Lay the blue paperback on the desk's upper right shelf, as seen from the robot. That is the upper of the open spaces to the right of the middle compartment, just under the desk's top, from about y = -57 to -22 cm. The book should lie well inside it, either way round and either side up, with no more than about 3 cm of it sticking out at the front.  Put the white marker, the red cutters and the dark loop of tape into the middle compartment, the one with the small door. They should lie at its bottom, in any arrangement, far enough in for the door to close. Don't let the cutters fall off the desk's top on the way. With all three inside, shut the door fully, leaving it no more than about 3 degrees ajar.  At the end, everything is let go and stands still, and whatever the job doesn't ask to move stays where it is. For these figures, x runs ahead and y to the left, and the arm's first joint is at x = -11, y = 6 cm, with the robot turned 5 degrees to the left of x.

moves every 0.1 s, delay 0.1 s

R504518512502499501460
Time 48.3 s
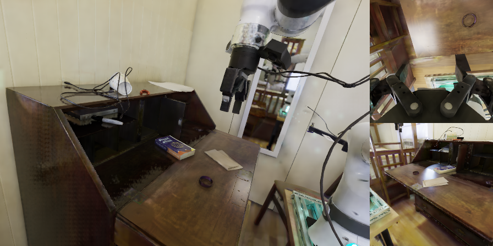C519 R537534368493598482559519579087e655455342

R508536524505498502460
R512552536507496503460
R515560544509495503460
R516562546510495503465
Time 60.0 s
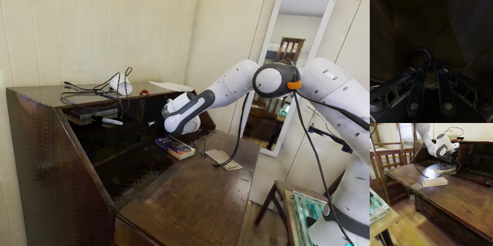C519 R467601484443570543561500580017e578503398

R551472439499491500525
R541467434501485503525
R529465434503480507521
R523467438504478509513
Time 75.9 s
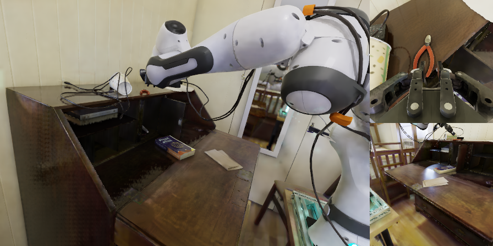C519 R462539469473563573594500534026e566495341

R502504518503504497500
R506499513501503498500
R508496511
R509497510
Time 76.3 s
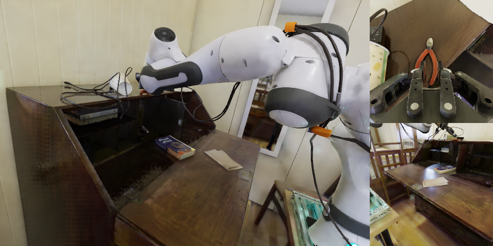C519 R460540471476561575595498532026e562500343

R508499508
R506501505
R503501500
R500502497
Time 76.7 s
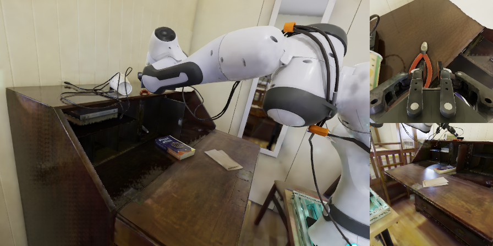C519 R462539475478561576595496530026e562500345

R499502496
R499502496
R500501497
hold
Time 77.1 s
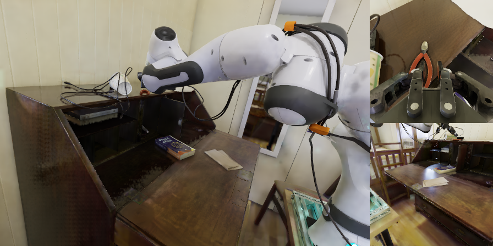C519 R462539474478561576595497531026e563500345

hold
R502502500
R502502501
R502502501
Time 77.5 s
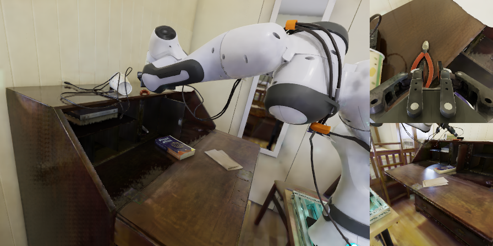C519 R462539473477562575595497531026e563499345

R502501501
hold
hold
hold
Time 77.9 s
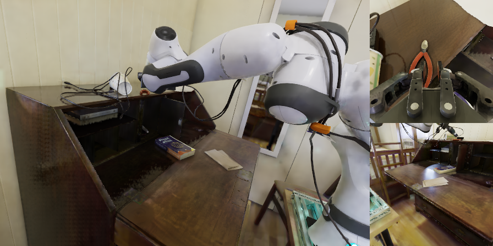C519 R463540474478562575595497530026e563499345

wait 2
R499505501
R499512501
R498517502
R497520503
R497518505
R497515506503500501500
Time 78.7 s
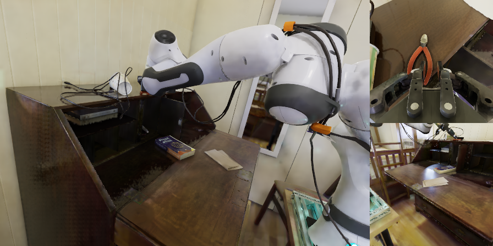C519 R463545473478564574595497531026e563500345

R497510506503500501500
R497505506504500501500
R497503506503500501500
R497503506503500501500
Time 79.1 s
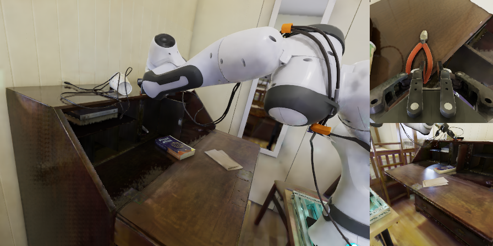C519 R463547473478564574595497531026e562500345

R497503506503500501500
R497503506503500501500
R497503505503500501500
R498503504
R499503502
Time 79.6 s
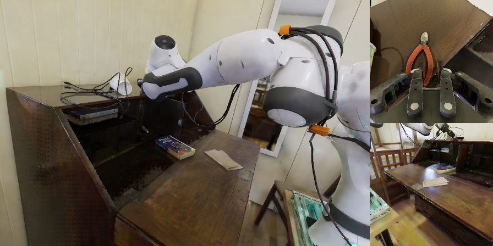C519 R462547474477562575595497532026e562501345

R500503501
R500503500
R500503500
R501503500
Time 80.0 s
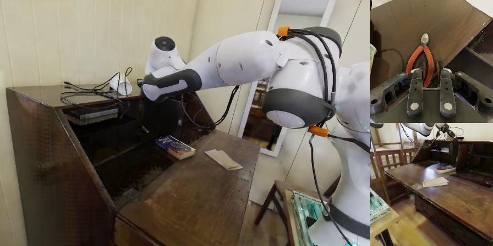C519 R462547474477561576595497531026e562502345

R501503500
R501503500
R501503500
R501503500
R501503500
R501503500499501500474
R501503499499501500474
R501503499499501499477
R502503500499501499486
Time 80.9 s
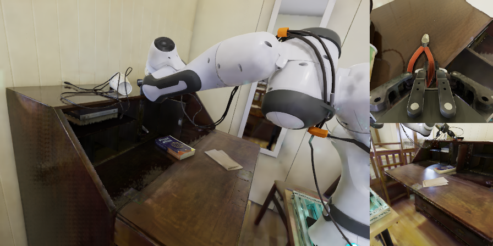C519 R461547474476561576595498531009e562502345

R503503500499501499491
R503503500499501499491
R503503500499501499491
R503503500
R503503500
R503503500
R503503500
R503503500
R503503500
R503503500
R503503500
R503503500
R503503500
R506489498
R510475497
R529469488495498498491
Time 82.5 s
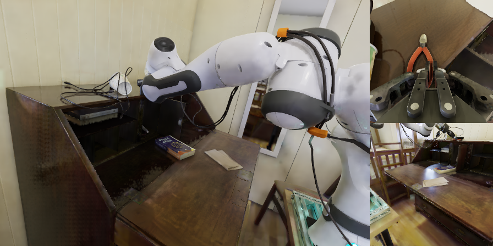C519 R462547475477561576595497531009e562501344

R546464478492495498491
R564468465487492497491
R575475455484489496491
R576498453482485496491
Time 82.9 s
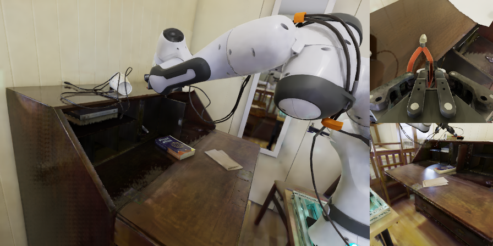C519 R474537472478564574595496532009e569491340

R574521453481482497491
R555550464484481498491
R536569475487481499491
R519578485491481499491
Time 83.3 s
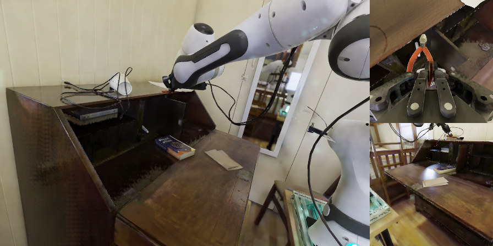C519 R490543465474573563591497541009e581476338

R508577493494482500491
R502570499497483502491
R499564503498483503491
R491555509501484505491
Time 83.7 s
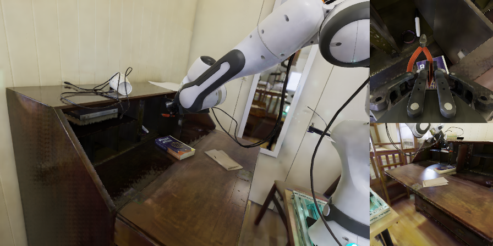C519 R494572463468578554584497554009e582474352

R490530508502488506491
R482526514505488507491
R469523523509488509491
R458529531512487511491
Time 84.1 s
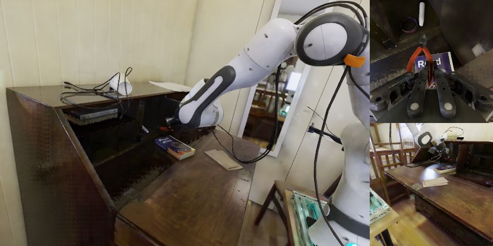C519 R493589466459577550577500563009e580479370

R460527534512489510491
R463523533512490509491
R472510524510493506491
R478497515508495504491
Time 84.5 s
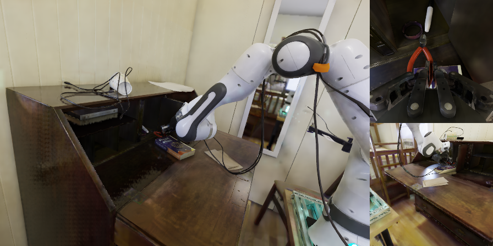C519 R485600473448569551572502570009e579489387

R482488507506496503491
R485483503505496502491
R489483502505496501491
R492484503505496500491
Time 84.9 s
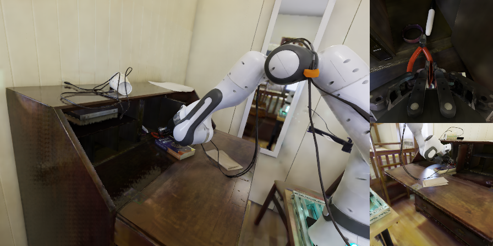C519 R482602475446567551571503571009e577494390

R495488502504497500491
R498492501503498500491
R500496499
R501498499
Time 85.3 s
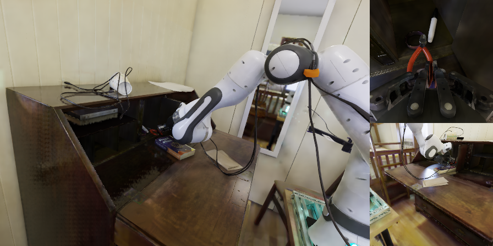C519 R480598476444564553569500573009e577494390

R502499498
R502500498
R502500498
R502500498
R502500499
R502500499
R502500499
R502500498
R502500498
R502499498
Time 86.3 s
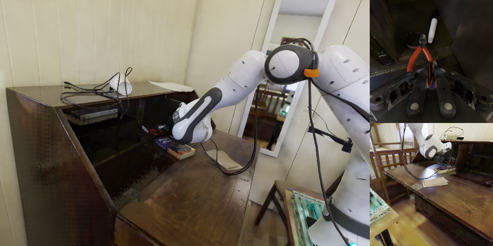C519 R480598476444564553568500573009e577494390

R501499499
hold
hold
hold
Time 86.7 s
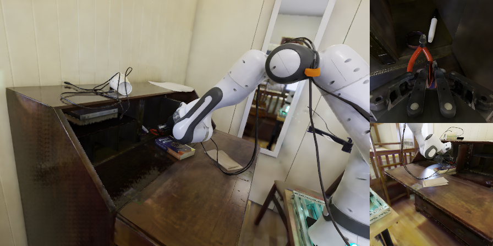C519 R480598475444564553568500573009e577494390

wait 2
R490503509
R481506519500499501491
R472508528501498502491
R464513535501497502491
R461516538501498502491
R458517538
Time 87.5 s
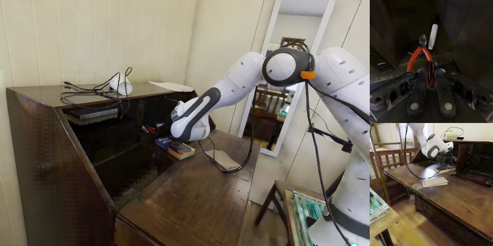C519 R475598481442563552567500574009e577498393

R456515534
R454513530
R454511528
R454510525
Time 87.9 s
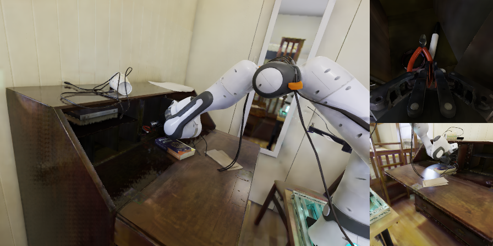C519 R466600489442563552566500575009e574508396

R453509523
R453509521
R454511520
R455513518
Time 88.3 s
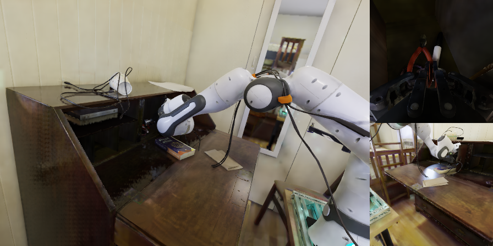C519 R458600494442563552566499575009e571518396

R462519513
R470524509501500503491
R477521503501499503491
R482516499
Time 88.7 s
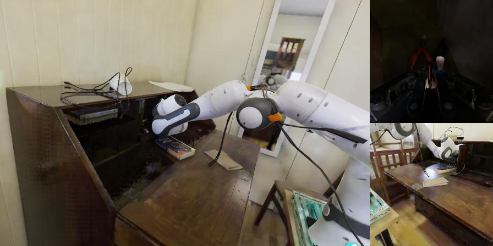C519 R451604499442563552566498575009e569532397

R485509497500500502514
R488506497499500502513
R490506496499500501513
R491507495
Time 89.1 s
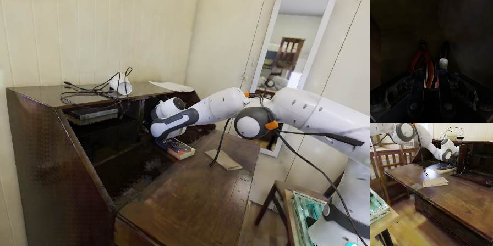C519 R449605500441562552566499575022e570538397

R492505496
R491499497
R491493497
R493493497
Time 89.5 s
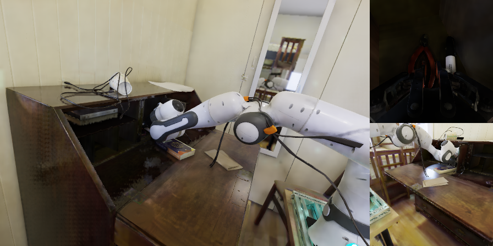C519 R448608499442562552566499575022e570542397

R496493499
R498494501
R500495502
R501497502
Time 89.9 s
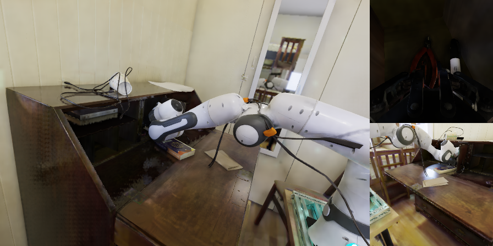C519 R447607498441562552566500575022e570543397

R502499502
R502500501
R502500501
R502500501
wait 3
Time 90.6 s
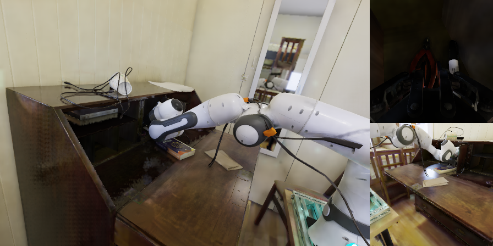C519 R447607499441562552566500575022e570543397

hold
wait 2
R503489497
R506478496
R518477489
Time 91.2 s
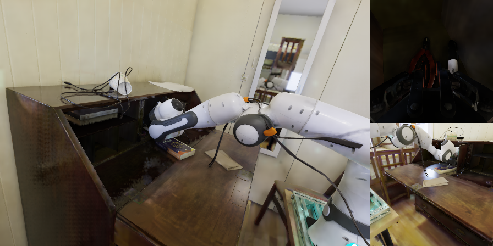C519 R447606499441562552566500575022e570539397

R529480482
R540488474
R547494469
R551496465500498497500
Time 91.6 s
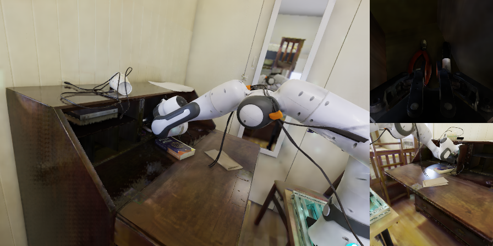C519 R454601496440560553567502574021e570525396

R555495466500498497500
R556492463500498496500
R556489460500497496500
R555485456498497492500
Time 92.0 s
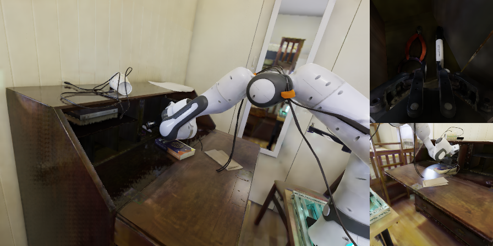C519 R467601489441562553568503573021e573509395

R554483454496498489500
R544485464494500484540
R536488474492502479540
R525493486490504476539
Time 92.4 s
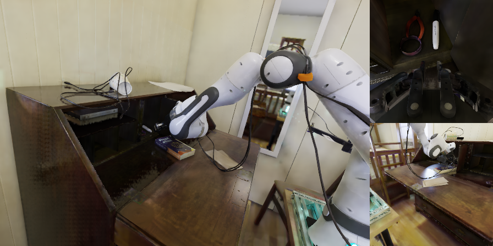C519 R478600481448569550569500573029e576497391

R515495493490505476530
R508497500490506478522
R502500507491507479513
R497502512493506482500
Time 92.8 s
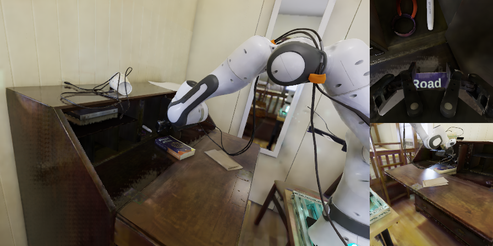C519 R484599477469586541571491570061e573491378

R494504515496505485500
R492505516500503490500
R491505514502501494500
R491504512503500496500
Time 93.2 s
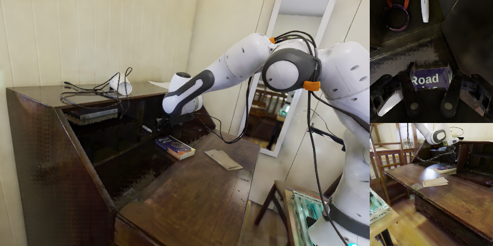C519 R485599478483592535573487567063e571494377

R492502509503500497500
R493500509503500498500
R493499508503500498500
R494499507503500499500
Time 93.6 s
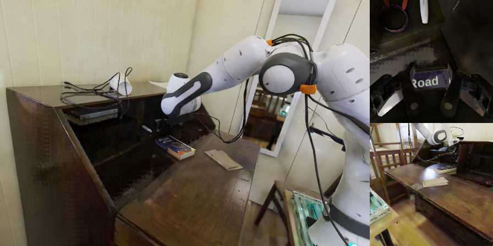C519 R485600479485592536573486567063e570496377

R495500505
R497501503
hold
hold
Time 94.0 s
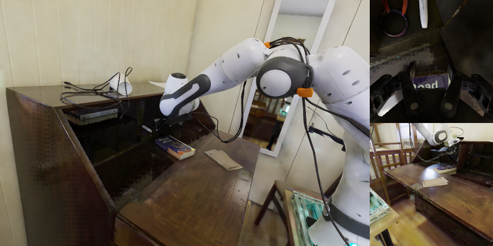C519 R483600480485591538573484567063e569497377

hold
R501499499
R501499499
R501499498
R501499498
R501499498
R501499498
R501499498
R500510499
R499520501
R498528502
R496534503
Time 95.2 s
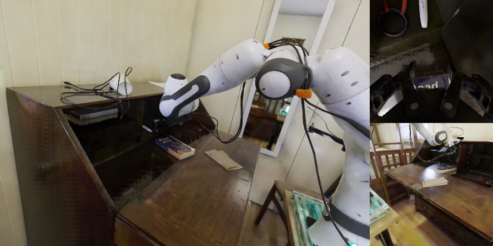C519 R483602480486591538573483567063e568498378

R495527505
R492517507
R497508503501499503500
R501503498501500503500
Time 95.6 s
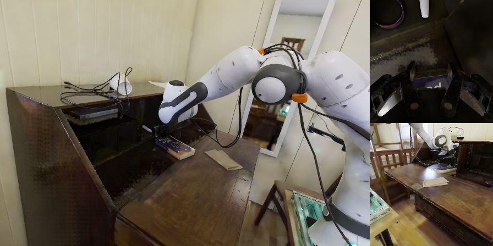C519 R485609479488592537573483567063e567502378

R509503495501502502500
R516505492500505502500
R525503487499508501500
R533502483499511500500
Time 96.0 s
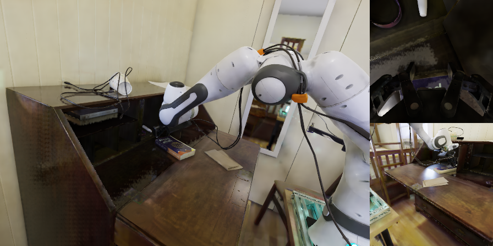C519 R486610479489592538575483564063e567501377

R538502478497513501500
R541502475495513502500
R540502474494513503500
R538501475494513504500
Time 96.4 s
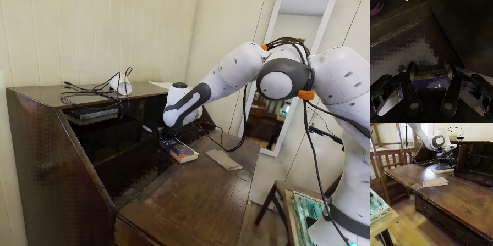C519 R494610476493593537582484555063e568497374

R535500475494512505500
R531500475494511505500
R527500475495510506500
R525500475495510506500
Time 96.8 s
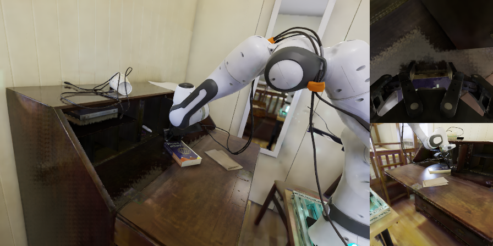C519 R502610472495594534588488546063e571491372

R522500476496509506500
R520500477496508505500
R515500481497505504500
R511500486498503504500
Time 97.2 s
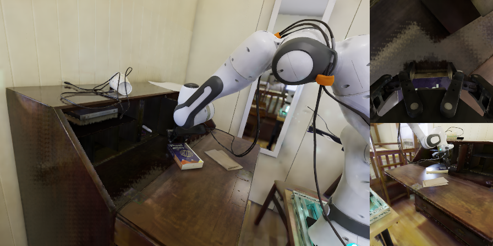C519 R508610467495595531592492539063e573487371

R507500490499502503500
R505501492499501503500e502495494
R504501493499501503500
R503501493
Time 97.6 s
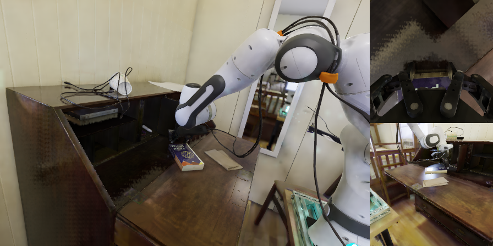C519 R509610466495595530593493537063e574486370

R503501494
R502500496
R501500498
R501499499
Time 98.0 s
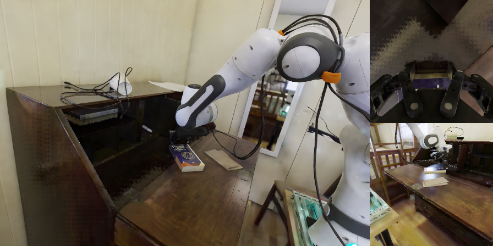C519 R510610464493595530593495536063e574485369

hold
hold
hold
hold
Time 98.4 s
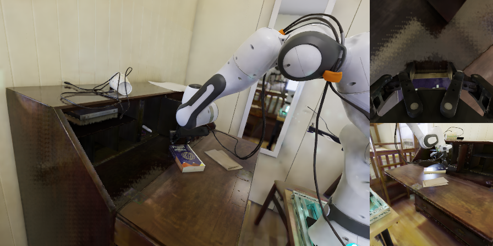C519 R510610464493595529593495537063e574485369

hold
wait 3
R497487506501498501460
R496475511501495501460
R500461511505490505460
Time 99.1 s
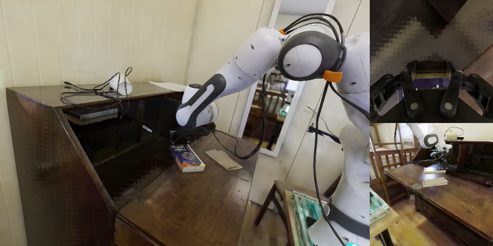C519 R510610464493595530592495538055e575484369

R506452509508485508460
R516457508511484510460
R525466506513484512467
R529477511511482512475
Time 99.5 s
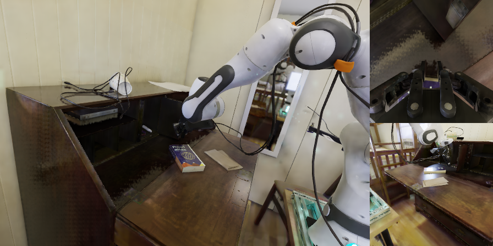C519 R511597469479590538585498552015e583477372

R528486515509482510484
R522488516506485507493
R518489522505484504500
R510490518503487503500
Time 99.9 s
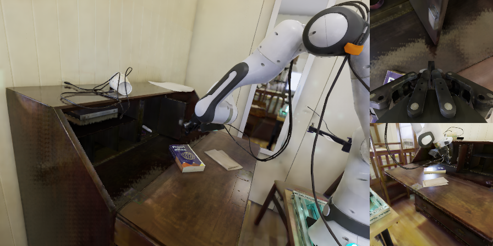C519 R518594474465585540576500565000e595472382

R508494521502485502500
R505496518501488502500
R507498526501484501500
R508500534501480501500
